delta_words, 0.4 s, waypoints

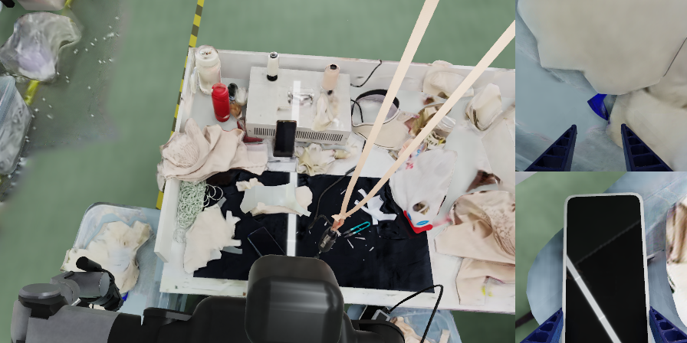R 390 1401 76, 29 87 40, 81 0 -59, 70. L -460 1376 179, 0 100 -1, -54 1 84, 42. Camera 1307, 1 90 43, 100 -1 0

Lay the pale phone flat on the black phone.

R left 70 up 40 near 69 tipaway 4 ccw 24 tipleft 3 close 41 L right 0 close 1
